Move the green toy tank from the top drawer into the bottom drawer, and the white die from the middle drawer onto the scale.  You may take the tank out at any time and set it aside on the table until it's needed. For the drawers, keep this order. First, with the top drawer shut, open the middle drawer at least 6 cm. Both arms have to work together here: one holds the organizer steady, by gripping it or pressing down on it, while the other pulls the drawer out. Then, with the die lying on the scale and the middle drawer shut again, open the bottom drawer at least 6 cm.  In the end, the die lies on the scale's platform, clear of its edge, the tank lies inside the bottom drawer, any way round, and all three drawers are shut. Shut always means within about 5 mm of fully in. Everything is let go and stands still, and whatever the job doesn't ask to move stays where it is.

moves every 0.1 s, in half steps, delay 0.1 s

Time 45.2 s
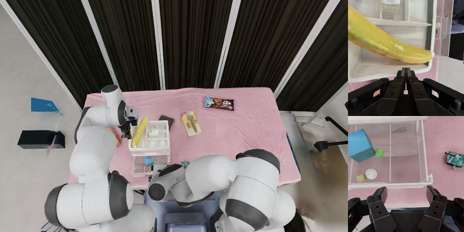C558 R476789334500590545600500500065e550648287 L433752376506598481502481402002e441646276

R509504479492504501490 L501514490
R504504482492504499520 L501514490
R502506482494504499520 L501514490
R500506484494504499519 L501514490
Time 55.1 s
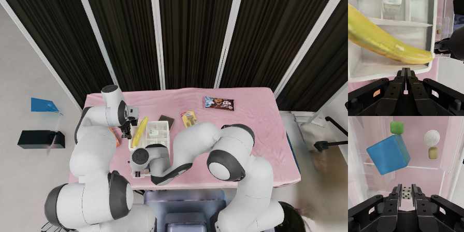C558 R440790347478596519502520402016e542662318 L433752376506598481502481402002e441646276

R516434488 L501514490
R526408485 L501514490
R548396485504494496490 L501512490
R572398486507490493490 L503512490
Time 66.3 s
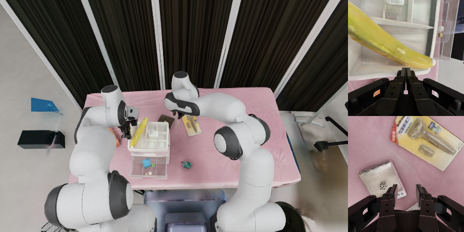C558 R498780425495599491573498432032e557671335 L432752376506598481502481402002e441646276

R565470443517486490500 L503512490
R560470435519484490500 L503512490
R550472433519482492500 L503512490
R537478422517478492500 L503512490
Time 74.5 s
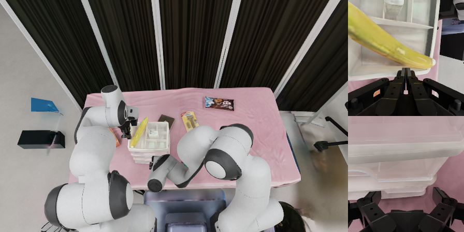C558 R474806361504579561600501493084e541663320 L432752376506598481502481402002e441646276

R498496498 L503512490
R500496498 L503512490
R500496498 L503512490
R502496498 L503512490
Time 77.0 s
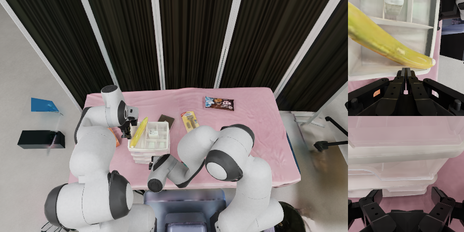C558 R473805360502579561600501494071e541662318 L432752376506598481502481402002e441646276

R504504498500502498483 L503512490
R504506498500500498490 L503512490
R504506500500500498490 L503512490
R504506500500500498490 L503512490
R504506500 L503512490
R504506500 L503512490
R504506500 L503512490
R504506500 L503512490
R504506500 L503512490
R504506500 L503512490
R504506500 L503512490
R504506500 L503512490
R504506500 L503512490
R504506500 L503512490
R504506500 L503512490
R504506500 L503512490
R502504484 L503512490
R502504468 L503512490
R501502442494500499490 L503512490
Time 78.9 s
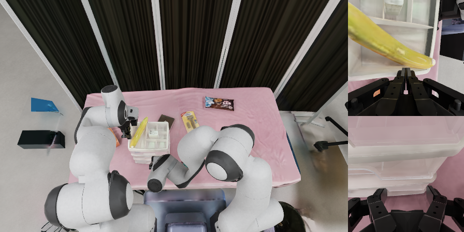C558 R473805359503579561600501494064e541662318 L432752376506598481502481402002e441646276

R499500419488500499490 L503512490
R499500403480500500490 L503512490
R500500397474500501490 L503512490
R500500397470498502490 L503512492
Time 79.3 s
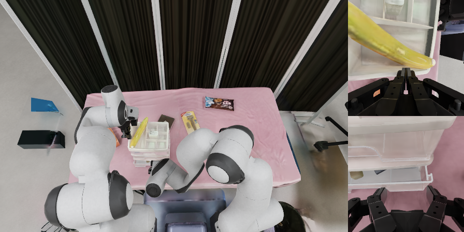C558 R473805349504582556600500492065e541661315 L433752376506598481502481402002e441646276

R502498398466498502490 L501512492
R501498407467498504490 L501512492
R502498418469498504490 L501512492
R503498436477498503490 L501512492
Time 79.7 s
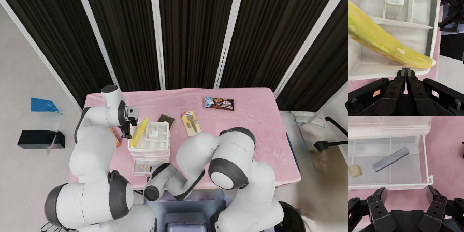C558 R473805337504589545600499493065e542658312 L433752376506598481502481402002e441646276

R504500448481498504490 L501512492
R504500464487498505490 L501512492
R503500474489498505490 L501512492
R504500480492498503490 L501512492
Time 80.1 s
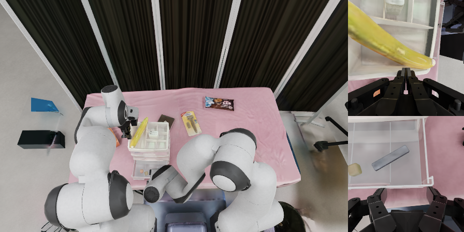C558 R473805332504591542600499493065e542658310 L433752376506598481502481402002e441646276

R504500482492498503490 L501512492
R504500482492498503520 L501512492
R502500482492498503520 L501512492
R502500482491500505519 L501512492
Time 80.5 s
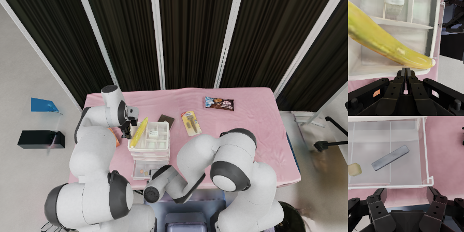C558 R474805331505591541600498493074e542658310 L433752376506598481502481402002e441646276

R493496491493500505510 L501512492
R487484488489500507500 L501512492
R484474486485498506500 L501512492
R503442488489500507500 L501512492
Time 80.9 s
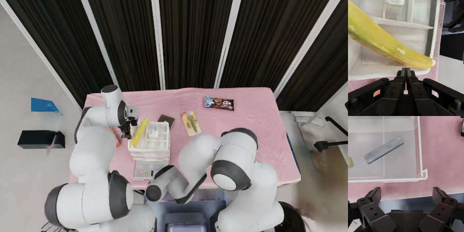C558 R475806328504594533600498493085e544656309 L433752376506598481502481402002e441646276

R525414495495504505500 L501512492
R550410516506508503487 L501512492
R568414538516508502487 L501512492
R573430547522508501491 L501512492
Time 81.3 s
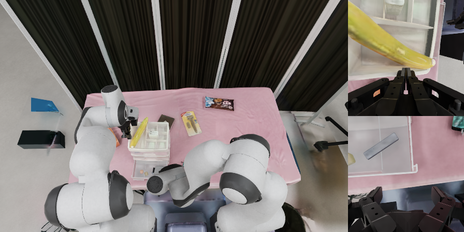C558 R479797327504597525599499488072e548651296 L433752376506598481502481402002e441646276

R576450555524510499500 L501512492
R576462559524512499500 L501512492
R568474558520512500500 L501512492
R565482560516512502500 L501512492
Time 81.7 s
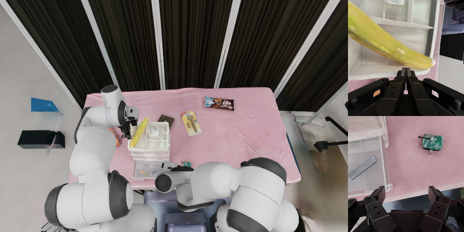C558 R492793334509594534598498481071e550647278 L433752376506598481502481402002e441646276

R562486560514514504500 L501512492
R554488557514512504500 L501512492
R533488542512508503500 L501512492
R520498535512506503500 L501512492
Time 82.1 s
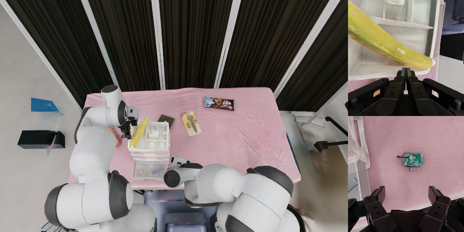C558 R504792342513592537596497473071e550647274 L433752376506598481502481402002e441646276

R508504531509504505500 L501512492
R505510529507502505500 L501512492
R499512524505502507500 L501512492
R490512519503502506500 L501512492
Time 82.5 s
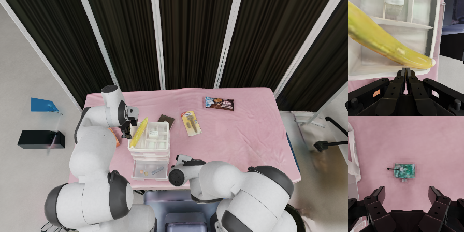C558 R509794346515590541596497472071e550648276 L433752376506598481502481402002e441646276

R482510518501502508500e518500567 L501512492
R472510517501502508500e522500573 L501512492
R470510519501502506500 L501512492
R473512521 L501512492
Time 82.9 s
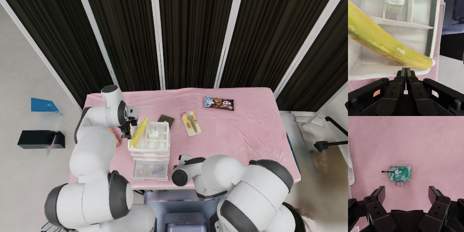C558 R511796347514590541596498471071e550648281 L433752376506598481502481402002e441646276

R473510523 L501512492
R471506521 L501512492
R472502519 L501512492
R472498519 L501512492
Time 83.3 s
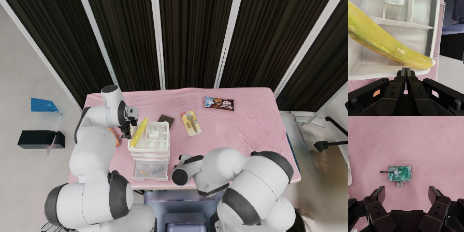C558 R511798347514591540596498471071e552648287 L433752376506598481502481402002e441646276

R474496517 L501512492
R474494519504500504500 L501512492
R476494519505500505500 L501512492
R478494516 L501512492
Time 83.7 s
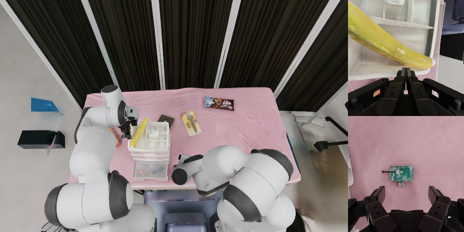C558 R509798348513591540596499471071e553648289 L433752376506598481502481402002e441646276

R485498508 L501512492
R492500503 L501512492
L501512492
L501512492
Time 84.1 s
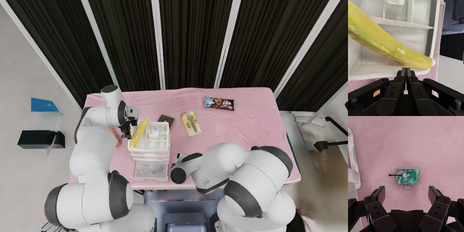C558 R507797350512590541596501471071e553648291 L433752376506598481502481402002e441646276

L501512492
L501512492
L501512492
R504506500506502497500 L501512492
R506516503513506495500 L501512492
R503526506513506495500 L501512492
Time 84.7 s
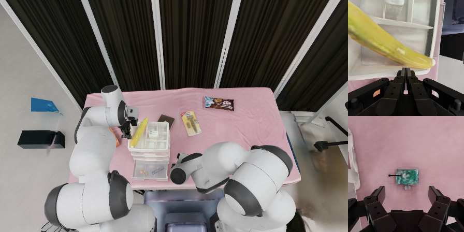C558 R509798350514589544595500470071e554649294 L433752376506598481502481402002e441646276

R497532508510506497500 L501512492
R492528503504504498500 L501512492
R491528505 L501512492
R493528505 L501512492
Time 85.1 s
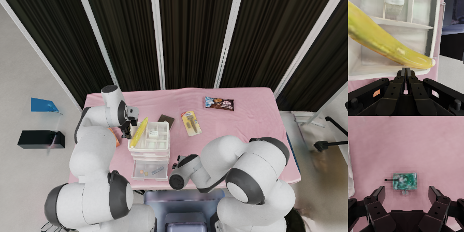C558 R509801351516586549595500468071e556650301 L433752376506598481502481402002e441646276

R497528508 L501512492
R499526506 L501512492
R500526504 L501512492
R500524504 L501512492
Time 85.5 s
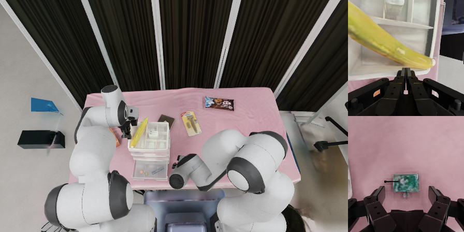C558 R509804353516586549595501468071e558653308 L433752376506598481502481402002e441646276

R499524506 L501512492
R498518504 L501512492
R498514500 L501512492
R496510498 L501512492
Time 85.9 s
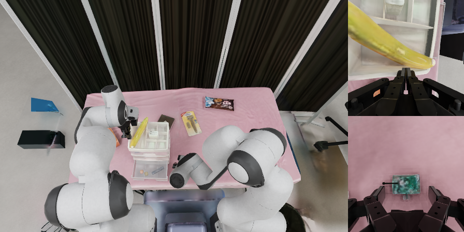C558 R509806354516586548594501467071e559654312 L433752376506598481502481402002e441646276

R496506498 L501512492
R498506498498500500460 L501512492
R498504498500500500460 L501512492
R500504498500500500460 L501512492
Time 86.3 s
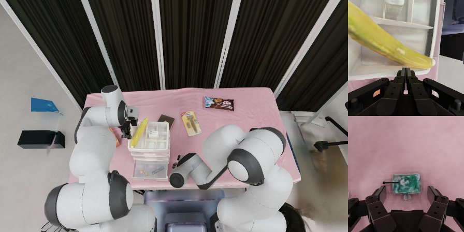C558 R509806354516586548594501467058e559655313 L433752376506598481502481402002e441646276

R500504500500500500460 L501512492
R500502500500500500460 L501512492
R502502500498500500460 L501512492
R502502498498500500460 L501512492
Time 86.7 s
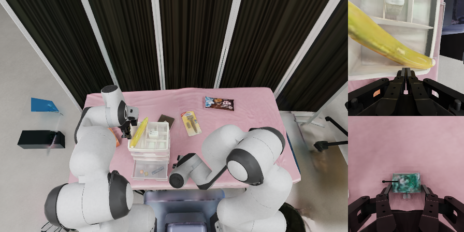C558 R509806354516586548595501467046e559655313 L433752376506598481502481402002e441646276

R502502498498500500460 L501512492
L501512492
L501512492
L501512492
L501512492
L501512492
L501512492
L501512492
L501512492
L501512492
L501512492
L501512492
L501512492
R499490492 L501512492
R496476483 L501512492
R490446469 L501512492
R481414454 L501512492
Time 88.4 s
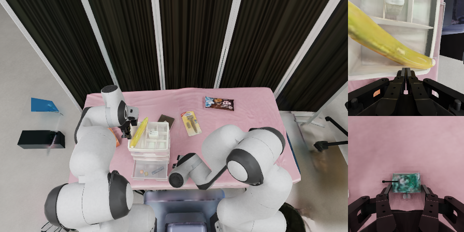C558 R508806352516588545594500466046e557653308 L433752376506598481502481402002e441646276

R471390456508486499490 L501512492
R467376468517472496490 L501512492
R461396485525470495490 L501512492
R448416498527474495490 L501512492
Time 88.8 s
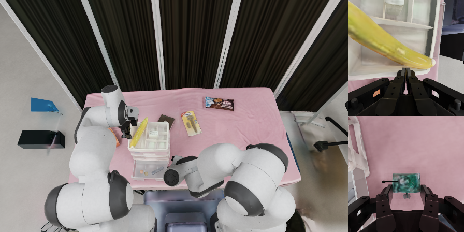C558 R499794344511591541597500474046e552648288 L433752376506598481502481402002e441646276

R449442502523482497490 L501512492
R439468503512488497490 L501512492
R427484504506492499490 L501512492
R427492506504496498490 L501512492
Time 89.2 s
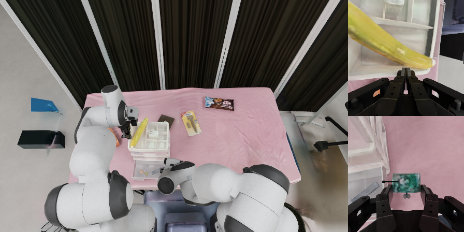C558 R490787344508587549599501483046e549648277 L433752376506598481502481402002e441646276

R415498506 L501512492
R407502505500498500490 L501512492
R411504504 L501512492
R405506501e499534643 L501512492
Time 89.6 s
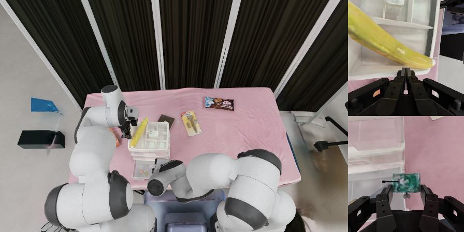C558 R479787345508586551599499486046e550649291 L433752376506598481502481402002e441646276

R406506497498500504490e488540619 L501512492
R410504494 L501512492
R430502492 L501512492
R440498495504498502490 L501512492
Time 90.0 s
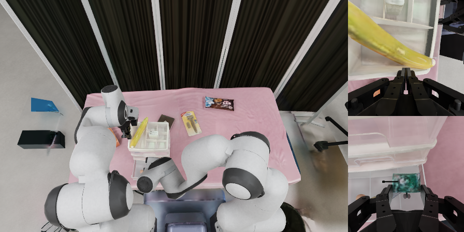C558 R467788345507587548599500486046e549654306 L433752376506598481502481402002e441646276

R446496500 L501512492
R449492502 L501512492
R454490501506500503490 L501512492
R456488499506500503490 L501512492
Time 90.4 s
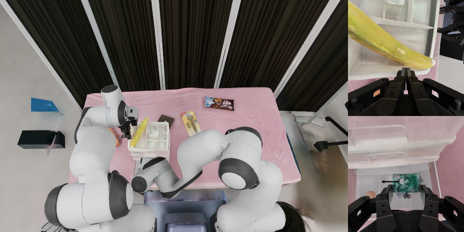C558 R463789345507588548599499488046e547657312 L433752376506598481502481402002e441646276

R460488499506500503490 L501512492
R462486500508500503490 L501512492
R464486500508498503490 L501512492
R464484500508498503490 L501512492
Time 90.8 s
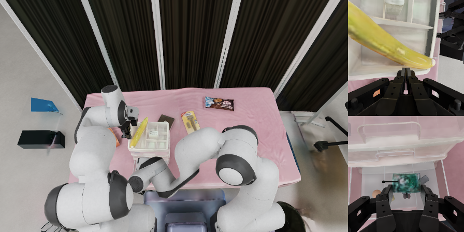C558 R459790345506588547599499488046e545659315 L433752376506598481502481402002e441646276

R470484500508500503490 L501512492
R474484501508500503490 L501512492
R478482501508500503490 L501512492
R482482502508500503490 L501512492
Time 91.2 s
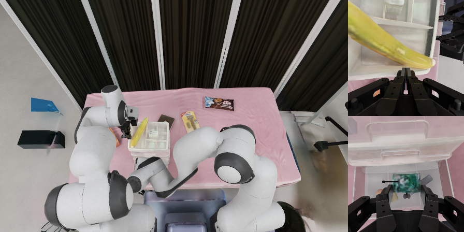C558 R457790345506588547599499488046e544660316 L433752376506598481502481402002e441646276

R482482500508500503490 L501512492
R482480500508500503490 L501512492
R484482498506500503490 L501512492
R490486499 L501512492
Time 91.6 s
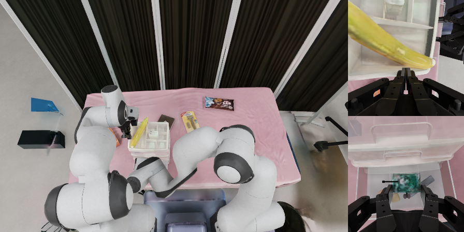C558 R456789345505587549599500489046e544660316 L433752376506598481502481402002e441646276

R496490500 L501512492
R500494500 L501512492
R504496500 L501512492
R504498500 L501512492
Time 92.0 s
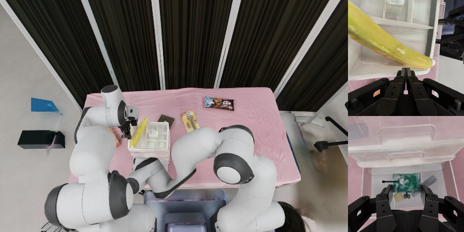C558 R455788345505587550599501489046e544660316 L433752376506598481502481402002e441646276

R504498500 L501512492
R504498500 L501512492
R504498500 L501512492
R504498500 L501512492
R504498500 L501512492
R504498500 L501512492
R504500500 L501512492
R504500500 L501512492
R504502498 L501512492
R504502498 L501512492
R504502498 L501512492
L501512492
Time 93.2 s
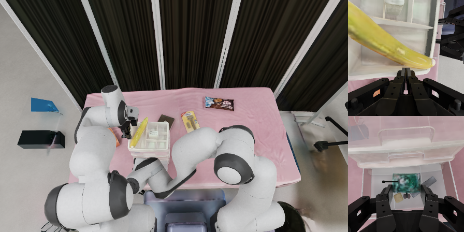C558 R455788345505586550599501488046e544660316 L433752376506598481502481402002e441646276

L501512492
L501512492
L501512492
L501512492
R498510504 L501512492
R497520510 L501512492
R496538518 L501512492
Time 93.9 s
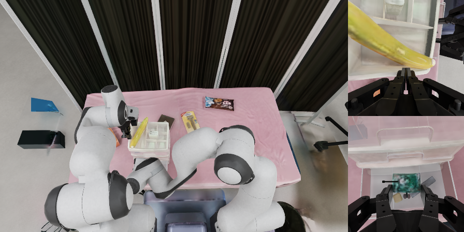C558 R455788345505586550599501489046e544660316 L433752376506598481502481402002e441646276

R495554522 L501512492
R493568523 L501512492
R490576521 L501512492
R484574520 L501512492
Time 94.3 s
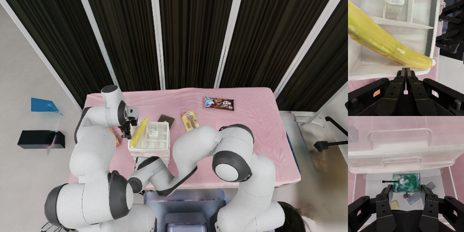C558 R458793349506585552599500489046e543662319 L433752376506598481502481402002e441646276

R479568522 L501512492
R476560519 L501512492
R474552517 L501512492
R474546513 L501512492
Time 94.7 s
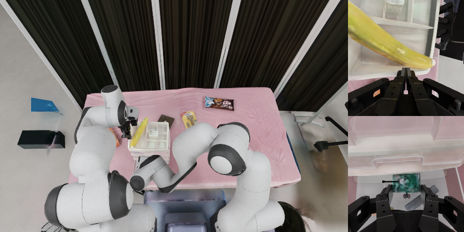C558 R458800353506586551599500489046e542666324 L433752376506598481502481402002e441646276

R477542511 L501512492
R477534507 L501512492
R477528503 L501512492
R478524501 L501512492
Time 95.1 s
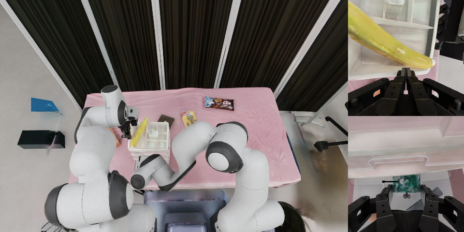C558 R458802354506586551599500489046e541669327 L433752376506598481502481402002e441646276

R478520501 L501512492
R482518500498502500514 L501512492
R488514501498502500514 L501512492
R494508501500502500514 L501512492
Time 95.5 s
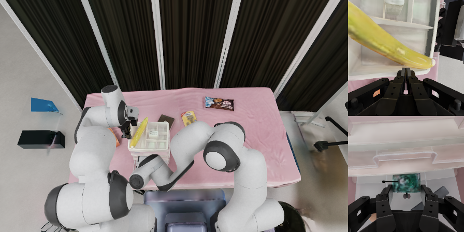C558 R455804354505587550599501489052e539671328 L433752376506598481502481402002e441646276

R500502502500502500508 L501512492
R503482492 L501512492
R502464484 L501512492
R504438468 L501512492
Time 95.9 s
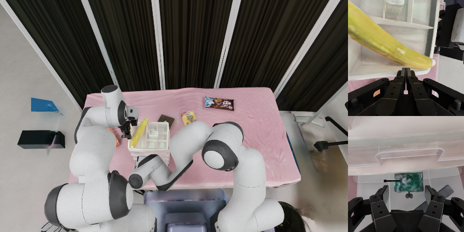C558 R454805353505587549599501488060e539671328 L433752376506598481502481402002e441646276

R507416457 L501512492
R513406455 L501512492
R543418445496496496500e539416408 L501512492
R570436436491492493500e552412399 L501512492
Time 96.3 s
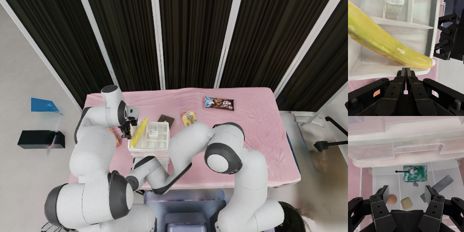C558 R450796346503588548599503487060e540666323 L433752376506598481502481402002e441646276

R584454437487490494500 L501512492
R596470437482488496500 L501512492
R602480433478488497500 L501512492
R602488437478488497500 L501512492
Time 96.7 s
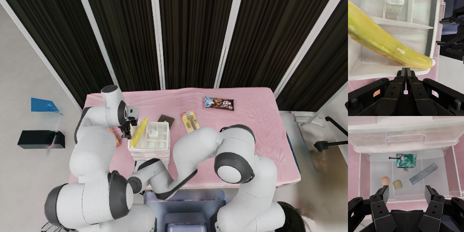C558 R457790336501592538600503491060e546658314 L433752376506598481502481402002e441646276

R603510442482490496525 L501512492
R603532446487490494525 L501512492
R585536460493492495522 L501512492
R569556476496494496513 L501512492
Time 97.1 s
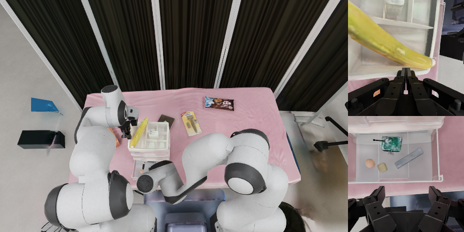C558 R466792328499596530600502495081e551654308 L433752376506598481502481402002e441646276

R555572496500496496500 L501512492
R543564527512498497500 L501512492
R531552542516500498500 L501512492
R522532557523502497500 L501512492
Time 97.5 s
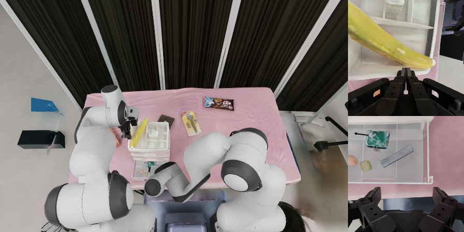C558 R472800332499594535600502497085e549656311 L433752376506598481502481402002e441646276

R514514572527502497500 L501512492
R509504580529502497500 L501512492
R508500584530502498500e483508506 L501512492
R508500584530502498500e483510508 L501512492
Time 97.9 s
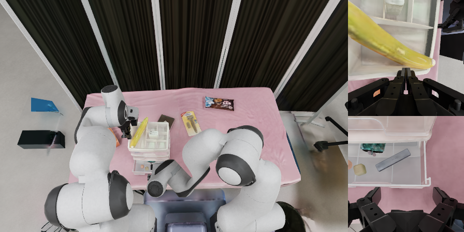C558 R473802343500588548600502498085e547658314 L433752376506598481502481402002e441646276

R508500584530502498500 L501512492
R508500569525502497500 L501512492
R508500555516502498500 L501512492
R507500543508502497500 L501512492
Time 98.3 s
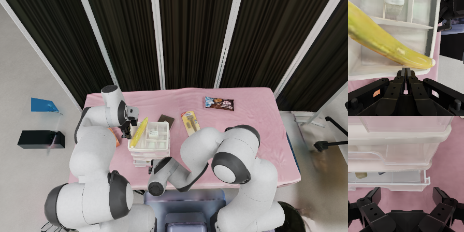C558 R473801354501581559600501497085e545660316 L433752376506598481502481402002e441646276

R508500537 L501512492
R506500533 L501512492
R507500529 L501512492
R508500521 L501512492
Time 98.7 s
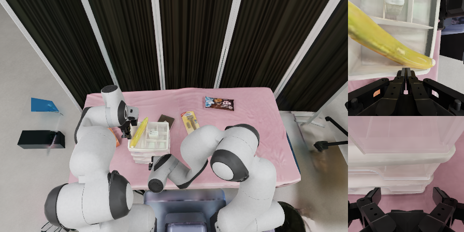C558 R473802359501580560600502496085e545661318 L433752376506598481502481402002e441646276

R508500515 L501512492
R509498513 L501512492
R509498513 L501512492
R509498513 L501512492
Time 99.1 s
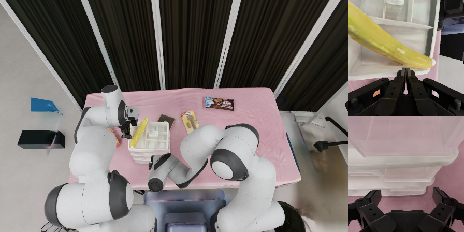C558 R473802359501580560600501497085e545661318 L433752376506598481502481402002e441646276

R509498513 L501512492
R508496499 L501500494
R510494487 L500486496
R509482459 L498464502
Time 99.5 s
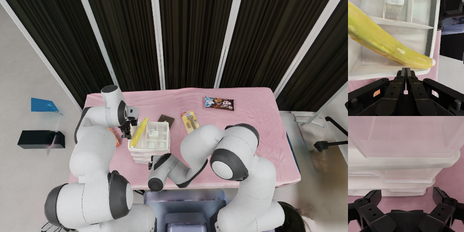C558 R473802359501580560600501498085e545661318 L433752376506598481502481402002e441646276

R507470436498502500500 L497442506
R510468433 L495438509
R514450433492500499500 L486422518500500498540
R521436442486500498500 L477414522500500498540
